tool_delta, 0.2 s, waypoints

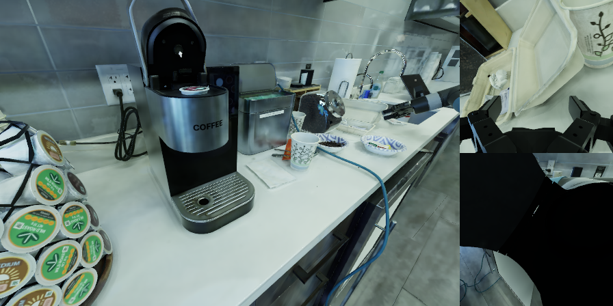R 806 284 935, -71 52 46, 70 48 53, 85. Camera 353, 0 48 88, 100 0 0

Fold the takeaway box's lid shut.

R509529488514522509499
